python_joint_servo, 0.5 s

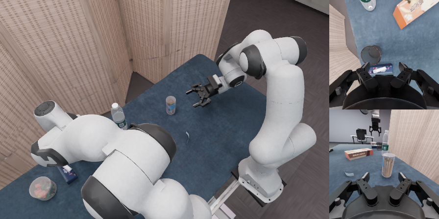R joints -15 32 -11 -128 78 97 150, 490 -241 92, 26 92 -28, 97 -25 8, 85. L joints 6 10 10 -126 -1 136 61, 531 404 178, 1 2 -100, -100 -1 -1, 85. Camera -26 308 1091, 45 -32 -83, -58 -81 0
right.servo_j([-0.264, 0.558, -0.196, -2.233, 1.364, 1.690, 2.618])
right.gripper.move(0.085)
left.servo_j([0.096, 0.174, 0.178, -2.199, -0.024, 2.380, 1.072])
left.gripper.move(0.085)

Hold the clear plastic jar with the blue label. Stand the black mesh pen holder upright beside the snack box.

right.servo_j([-0.275, 0.611, -0.183, -2.210, 1.423, 1.685, 2.674])
left.servo_j([0.120, 0.260, 0.173, -2.126, -0.062, 2.388, 1.125])
